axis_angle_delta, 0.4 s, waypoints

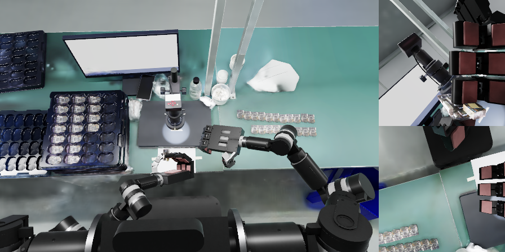R 367 -217 231, -57 52 -64, 81 22 -55, 76, tips -31 89 164, -10 169 193, -15 193 169, -13 212 141. L 406 8 198, 64 21 -74, -37 93 -7, 0, tips -14 -101 156, -23 -89 112, -30 -107 88, -29 -126 65. Camera 60 -48 1466, 34 -2 -94, -4 -100 1

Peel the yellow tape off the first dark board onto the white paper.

right position: 0.1 1.1 -0.1; rotation: 0.01 0.45 0.90 4.3; gripper: 7.6; thumb: -0.1 0.0 0.0; index: -0.1 0.0 0.0; middle: 0.0 0.0 0.0; ring: -0.1 -0.1 0.0
left position: 0.5 -0.4 -2.5; thumb: 0.0 0.0 0.0; index: 0.0 0.0 0.0; ring: 0.0 0.0 0.0
